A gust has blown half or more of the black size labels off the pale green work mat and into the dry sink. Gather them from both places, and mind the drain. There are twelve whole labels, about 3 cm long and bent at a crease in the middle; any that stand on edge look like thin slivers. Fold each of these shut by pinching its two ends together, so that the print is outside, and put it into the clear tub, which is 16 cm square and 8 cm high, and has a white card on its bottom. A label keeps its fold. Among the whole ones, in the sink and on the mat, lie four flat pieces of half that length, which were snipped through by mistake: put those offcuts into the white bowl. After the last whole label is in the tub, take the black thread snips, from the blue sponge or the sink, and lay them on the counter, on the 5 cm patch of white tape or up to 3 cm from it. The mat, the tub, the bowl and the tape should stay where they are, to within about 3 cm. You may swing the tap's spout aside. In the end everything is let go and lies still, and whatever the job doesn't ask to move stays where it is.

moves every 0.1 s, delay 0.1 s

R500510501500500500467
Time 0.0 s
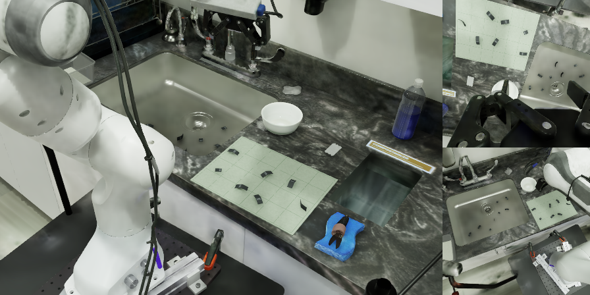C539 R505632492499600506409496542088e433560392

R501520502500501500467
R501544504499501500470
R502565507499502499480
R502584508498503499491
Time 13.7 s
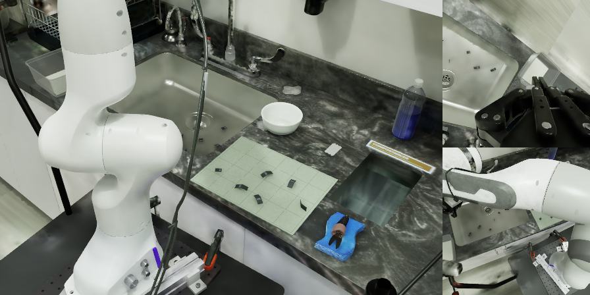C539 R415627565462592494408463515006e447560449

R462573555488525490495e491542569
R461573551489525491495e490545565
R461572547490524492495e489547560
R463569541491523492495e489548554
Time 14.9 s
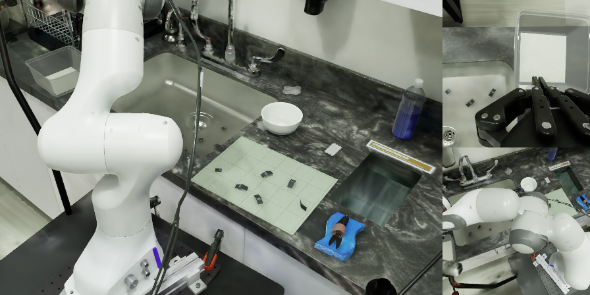C539 R387679589467593484430487570006e441591486

R499500507502502496495
R500499505502501496495
R500500504502501496495
R501501503502501496495
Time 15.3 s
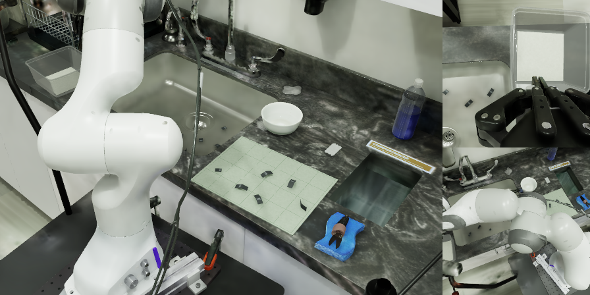C539 R387679591467593485431487571006e441592487

R500502502501501497495
R499502501
hold
hold
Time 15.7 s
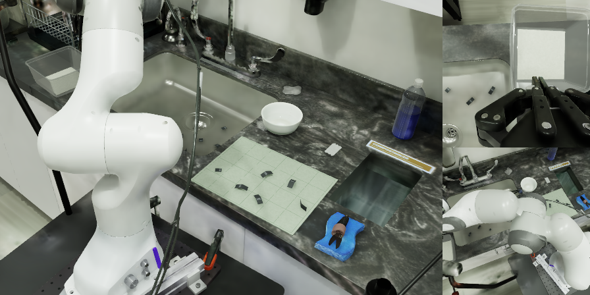C539 R386680591470594486431488571006e440593487

hold
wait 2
R496503500
R490506499
R477513498
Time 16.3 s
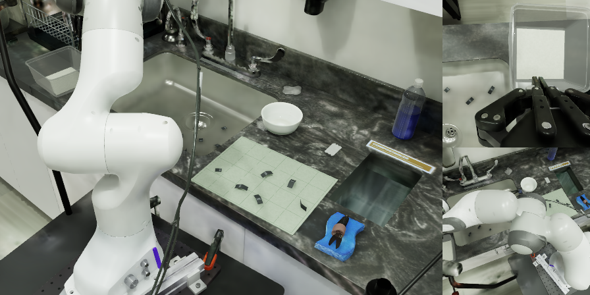C539 R386680591470594487431488571006e440593487

R465519498501500499495
R457531498
R454541499501500498495
R463546500
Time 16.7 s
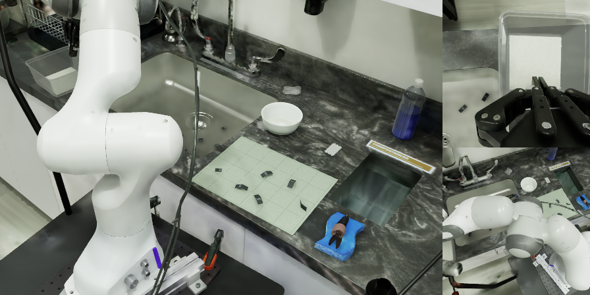C539 R377686590470595487431488571006e436596488

R474546503
R486536505
R494526506
R499513506501500500514
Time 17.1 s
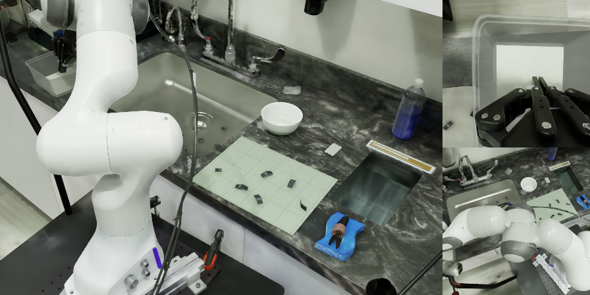C539 R368699589471595487431488571006e432603491

R501504505501500499513
R501499503501500499512
R501497502
R501498501
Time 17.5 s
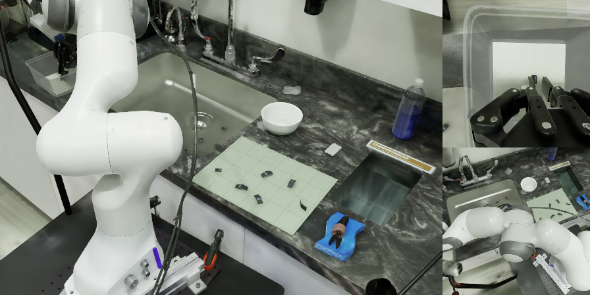C539 R367702591471595488431488571019e431605492

hold
hold
hold
hold
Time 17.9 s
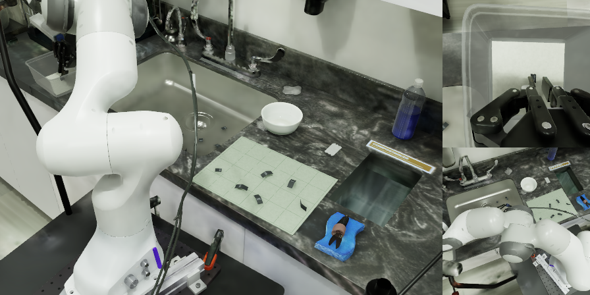C539 R367701591471595488431488571019e431605492

hold
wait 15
R502495499
R505489499
R510477499
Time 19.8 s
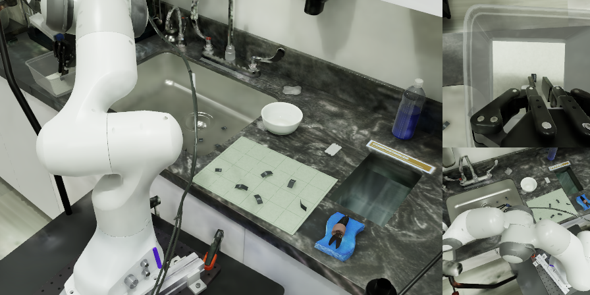C539 R368701591472595488431488571019e431604491

R515467498
R526456496
R536450494
R556456490500499501536
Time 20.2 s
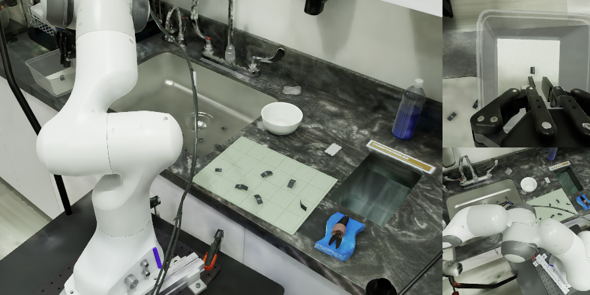C539 R373690592473596489431489572019e434599489

R572466486500497501536
R582483475501494500532
R586497465502493500523
R578507447502492499513
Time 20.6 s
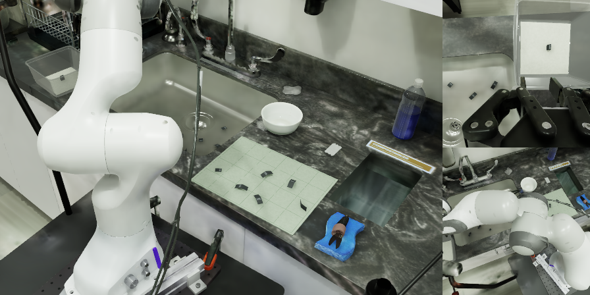C539 R392681590474596489431489571047e441589484

R569511434504492499500
R562512424505491498500
R559511419506490498500
R559509417507490497500
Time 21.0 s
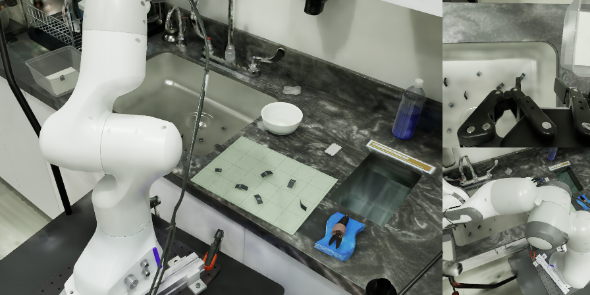C539 R417685573477597487426491566055e449575471

R560508417508490497500
R560507419508490496500
R560507421508489496500
R560507423508489496500
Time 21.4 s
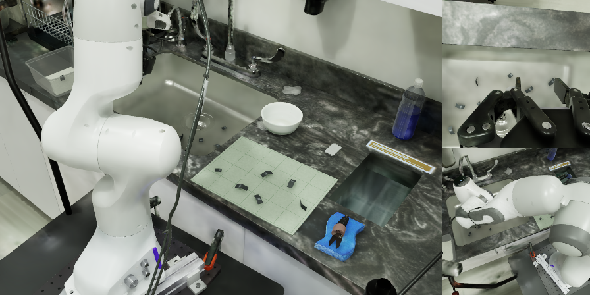C539 R433687553481597488421492561055e451564457

R559506426508489496500
R559506427509489496500
R559506429509488495500
R559506430509488495500
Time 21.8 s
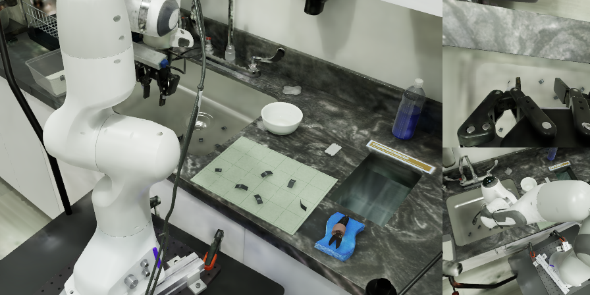C539 R454691528486599490416493554055e450557438

R559505432508488495500
R559505433508488494500
R561505434508487494500
R563505435507487493500
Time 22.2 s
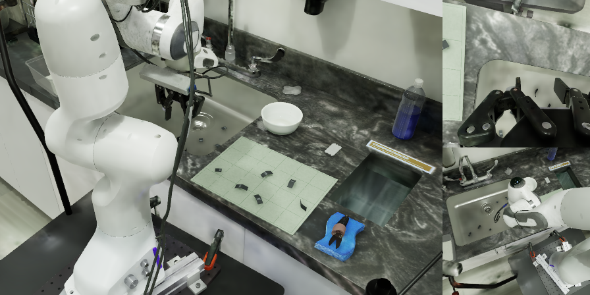C539 R471694507489599493412493547055e448555425

R564505435507487492500
R565505436506488492500
R565505436506488492500
R564504438506488492500
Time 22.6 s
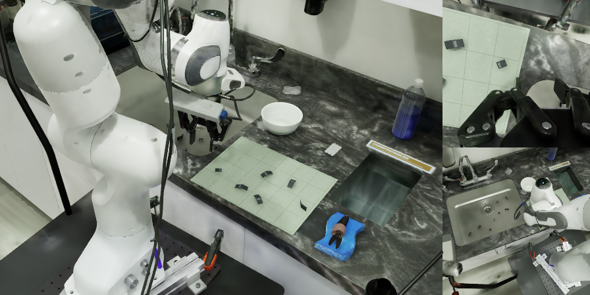C539 R489698485493600495409495541055e446554414

R564504439505489493500
R557508449505490493500
R551511457504491494500
R537515474503492495500
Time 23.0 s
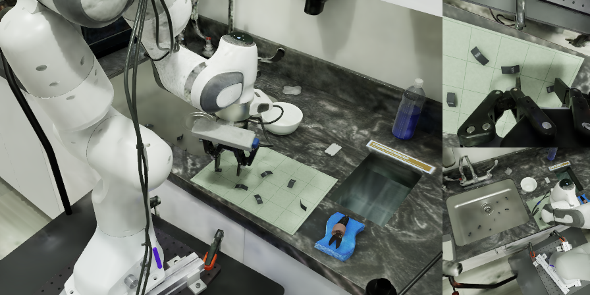C539 R503700469495600498407496537055e445555410

R526518486501493495500
R519515496500494496500
R515510501500494496500
R515505503500494496500
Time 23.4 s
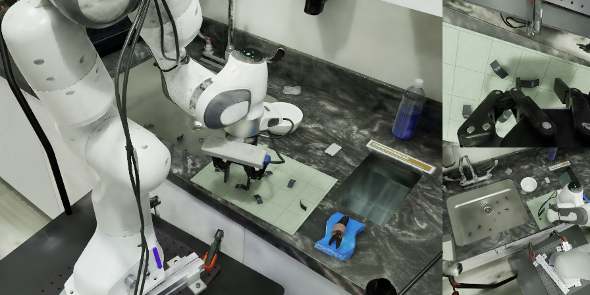C539 R507704463496600500407497536055e448555411

R515501504500494496500
R515499504501494496500
R515499504501494496500
R513499503500496497500
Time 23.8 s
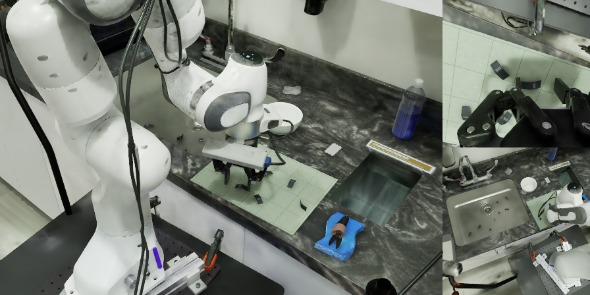C539 R508705463497600500406498534055e449554413

R510500502500497498500
R507500501
R503500501
hold
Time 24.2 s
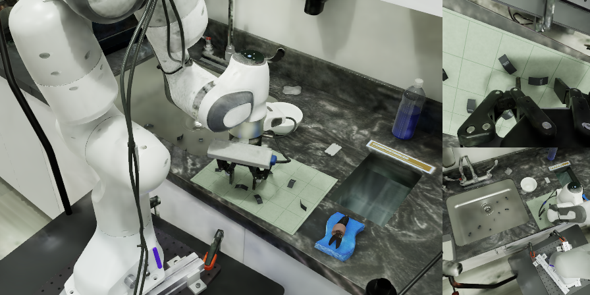C539 R511705463500600500405500531055e450554414

hold
hold
hold
hold
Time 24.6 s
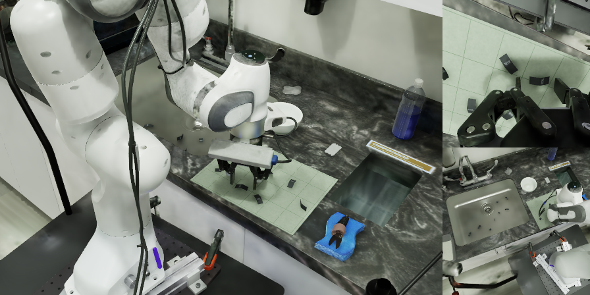C539 R511705463500600500405500530055e451554414

hold
R497503501500500500500
R496505501500498500500
R495507501
R495508500
R495507499
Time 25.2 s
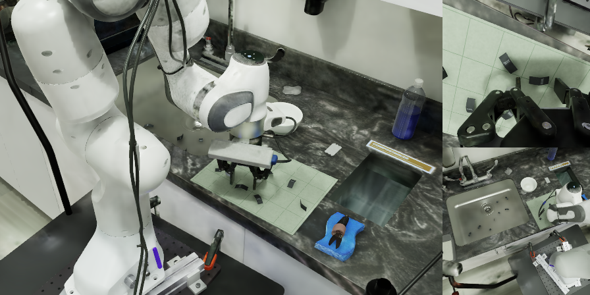C539 R511706464500600500404500529055e451554415

R495505499
R496504500
R496503500
R496502500
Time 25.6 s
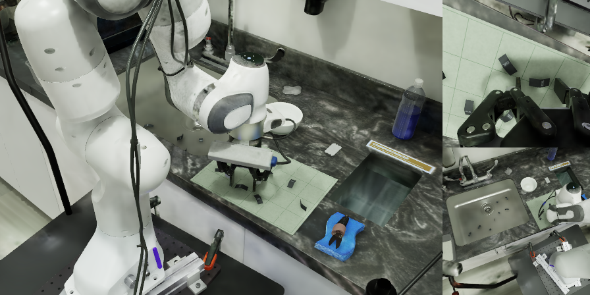C539 R511707463500600500404500529055e452554416

R496502500
R496502500
R497501501
R498501501
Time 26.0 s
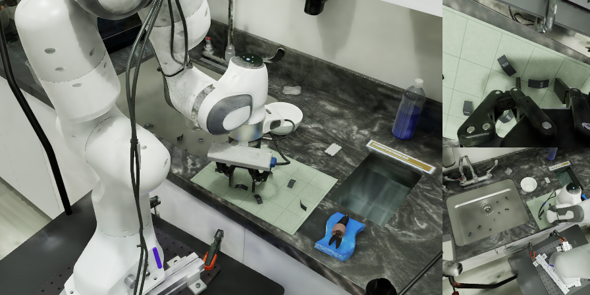C539 R510707463500600500404500528055e452554416

hold
hold
hold
hold
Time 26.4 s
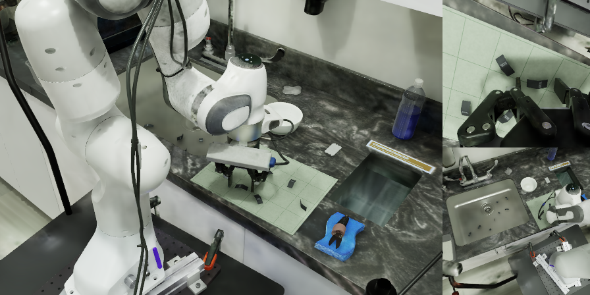C539 R510707463500600500404500528055e452554416

R500500500500501500460
R500500500500501500460
R500500500500501500460
R500500500500501500460
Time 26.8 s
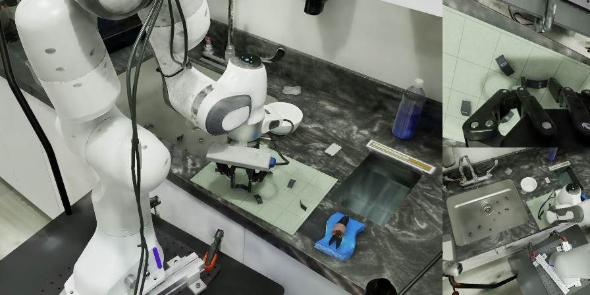C539 R510707463500600500404500528030e452554416

R500500500500501500470
R500500500500501500481
R500500500500500500491
R500500500500500500495
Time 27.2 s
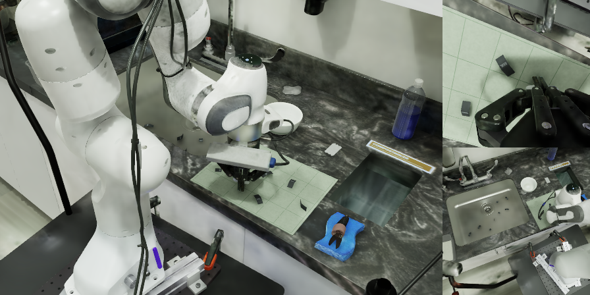C539 R510707463500600500404500528005e452554416

R500500500500500500495
R500500500500500500495
hold
hold
hold
hold
R500499501
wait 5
R500491500
R500483501
R492469510500501500495
R483458518499502501495
R465460538499503501495
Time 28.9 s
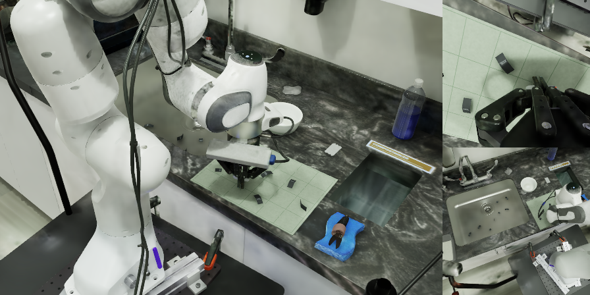C539 R509705464499600500404500529006e450554413

R451466554499503502495
R439476565499504503495
R434483569498505504495
R435487570497506505495
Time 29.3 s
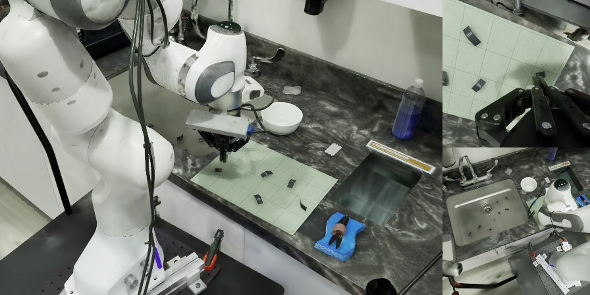C539 R494695483499600501405498532006e443555408

R436488570496506506495
R437491571495507506495
R438493572494507507495
R437495573494507507495
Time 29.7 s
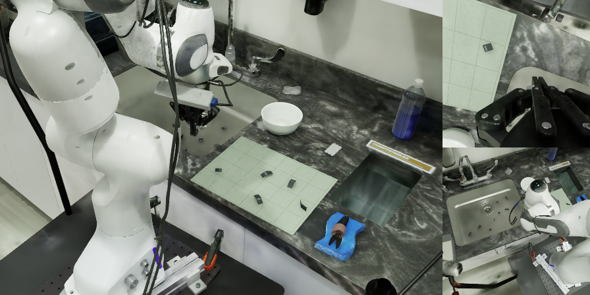C539 R475690503495600500407496537006e445555415

R436496574493507507495
R435496575493508507495
R434497576493508508495
R434497576493508508495
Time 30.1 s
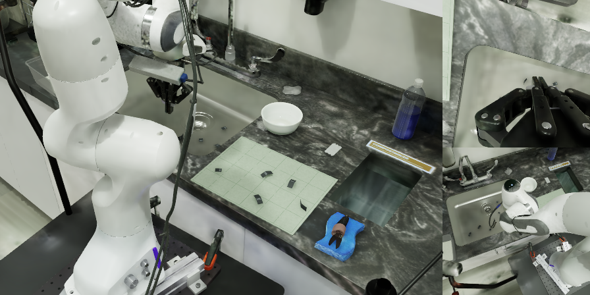C539 R459688521492600498410493543006e447555426

R434497576493508508495
R434497576493507508495
R433497577492507508495
R433497577492507508495
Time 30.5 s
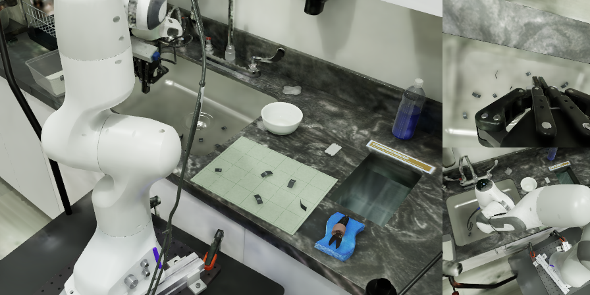C539 R441685543487599497413490549006e448558443

R433497578492507507495
R434498578493507506495
R435498578493506506495
R437498578493506505495
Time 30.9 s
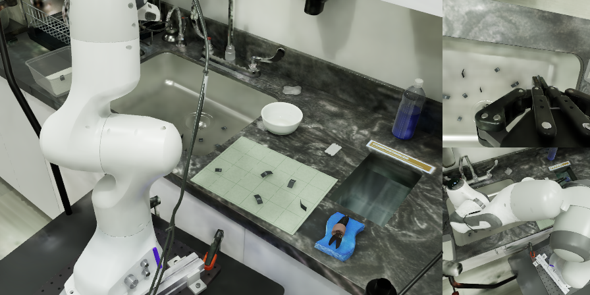C539 R421682564480598494418486555006e448566460

R438498578493505504495
R432499569493505504495
R425501560493505503495
R418510544494504503495
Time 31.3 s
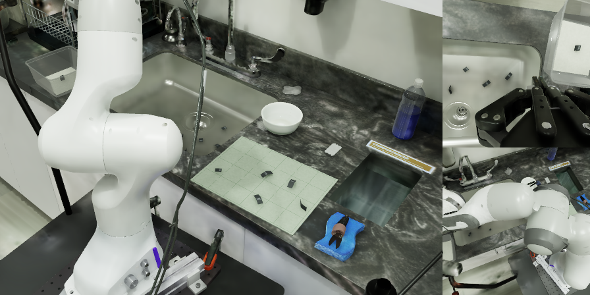C539 R399679585475596492422485561006e442581478

R415518531494504502495
R427534521495503501495
R442547516496502501495
R463551513497501500495
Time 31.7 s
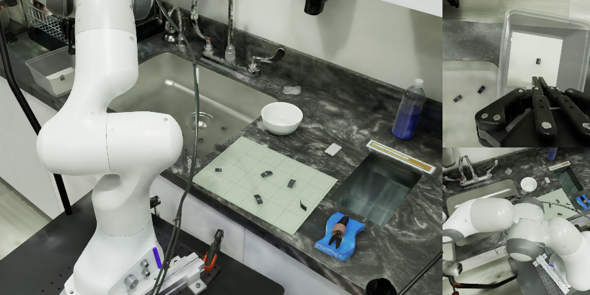C539 R376684591473596490424485563006e434594487

R478551512
R489540512
R495529511
R499516509
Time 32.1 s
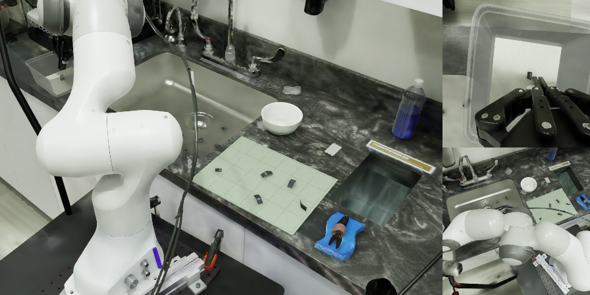C539 R367699592473595487424487563006e429606492

R501507508
R502503506
R503502505
R503503503
